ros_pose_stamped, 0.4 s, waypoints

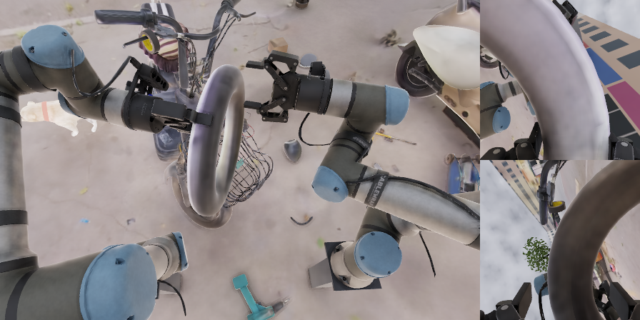R 306 -17 1060, 28 96 -3, -34 7 -94, 87. L 201 52 1058, -28 -96 2, -37 12 92, 66. Camera -113 4 1463, 50 0 -87, -4 -100 -2
right_pose: {position: {x: 0.3057, y: -0.0170, z: 1.0601}, orientation: {x: -0.680, y: 0.226, z: 0.026, w: 0.697}}
right_gripper: {position: 0.0868}
left_pose: {position: {x: 0.2009, y: 0.0521, z: 1.0578}, orientation: {x: 0.661, y: -0.232, z: 0.041, w: 0.712}}
left_gripper: {position: 0.0655}

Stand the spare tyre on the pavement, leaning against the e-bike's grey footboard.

right_pose: {position: {x: 0.3048, y: -0.0216, z: 1.0586}, orientation: {x: -0.682, y: 0.227, z: 0.025, w: 0.695}}
right_gripper: {position: 0.0873}
left_gripper: {position: 0.0260}
